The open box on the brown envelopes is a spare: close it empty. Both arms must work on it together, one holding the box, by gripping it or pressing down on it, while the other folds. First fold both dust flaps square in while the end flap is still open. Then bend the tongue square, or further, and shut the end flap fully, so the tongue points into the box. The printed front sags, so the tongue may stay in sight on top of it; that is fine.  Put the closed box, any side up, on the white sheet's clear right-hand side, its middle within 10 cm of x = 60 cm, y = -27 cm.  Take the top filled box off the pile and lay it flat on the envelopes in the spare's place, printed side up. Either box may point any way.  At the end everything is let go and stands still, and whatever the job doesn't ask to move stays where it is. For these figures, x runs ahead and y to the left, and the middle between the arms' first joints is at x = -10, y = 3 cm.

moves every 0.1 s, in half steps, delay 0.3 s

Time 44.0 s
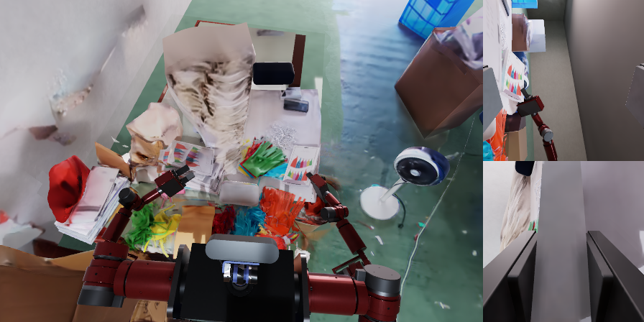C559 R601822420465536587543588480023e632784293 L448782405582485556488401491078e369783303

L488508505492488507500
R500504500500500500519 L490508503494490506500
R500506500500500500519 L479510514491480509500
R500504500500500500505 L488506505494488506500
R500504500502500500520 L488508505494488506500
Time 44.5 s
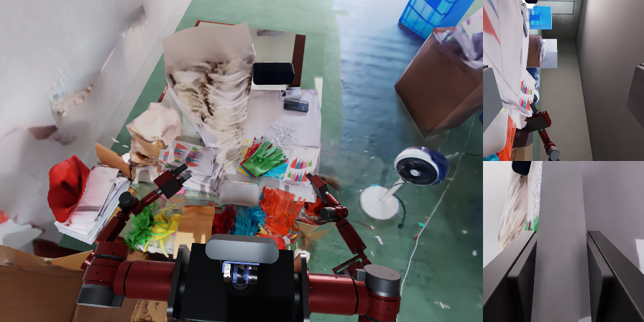C559 R601824420465537586543588480030e632783293 L444784408574494567495400496078e362780301

R502504500502500500520 L481510512491480509500
R502504500500500498506 L488506505494490506500
R509502491 L490504505496494504500
R515502481 L487506509494488506500
R520506478 L489504507494488506500
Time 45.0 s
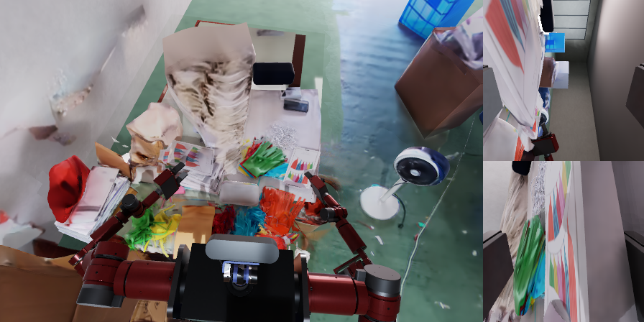C559 R601826420466536587543588480062e633783293 L439786410563504578501400503078e354773303

R515504485 L492502505496492504500
R517502485 L496502502
R519500481
R520500478
R513500485
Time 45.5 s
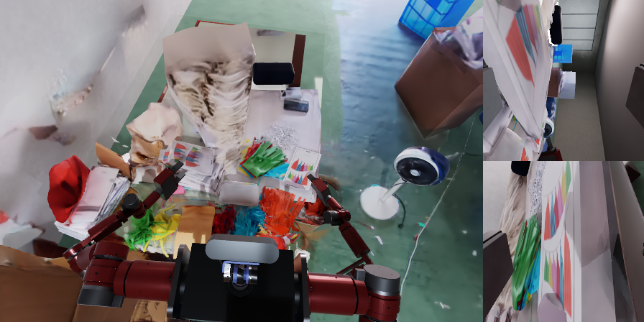C559 R604826416466536587543588480062e636783290 L436788412555509583505400508078e351768307

R508490493500500500505
R506478496500500500505
R508474493
R506472494
R506474494
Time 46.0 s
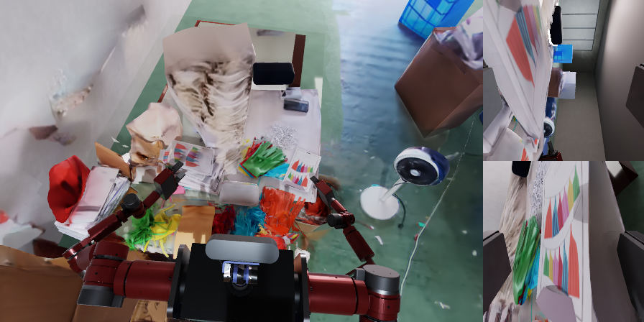C559 R607825413466537586543588480065e639783286 L436788412555510583505400508078e351768307

R504474494
R504478496
R504478496500500502506
R506474496500500500506
R506472496
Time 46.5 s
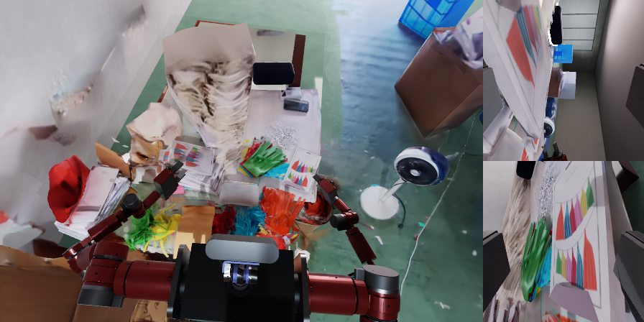C559 R609817411466537586543588480067e639784282 L436788412555510583505400508078e351768307

R506472496
R506474496
R506474496
R504476496
R504484498
